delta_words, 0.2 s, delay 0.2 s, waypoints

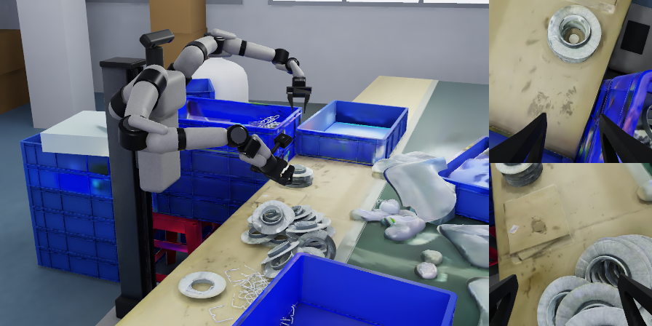R 109 637 1623, 39 67 63, 76 15 -63, 88. L 220 563 2165, -3 88 -47, -100 0 7, 44. Camera 801, 0 34 94, 100 0 0

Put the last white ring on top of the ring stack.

R left 30 down 18 near 106 tipaway 3 cw 1 tipright 1 open 2 L away 1 tipaway 0 open 1
